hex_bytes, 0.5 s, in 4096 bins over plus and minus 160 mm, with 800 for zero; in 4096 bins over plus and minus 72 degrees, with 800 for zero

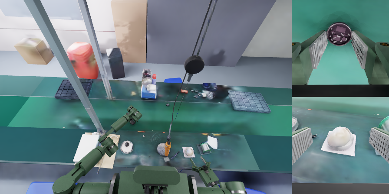R 418 1155 330, -21 42 88, 97 0 23, 82. L -117 1220 692, -1 98 20, -100 0 -6, 39. Camera 1249, 1 77 64, 100 -1 0

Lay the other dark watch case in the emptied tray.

800800800800800800000B2A8A65AA8008008009A6
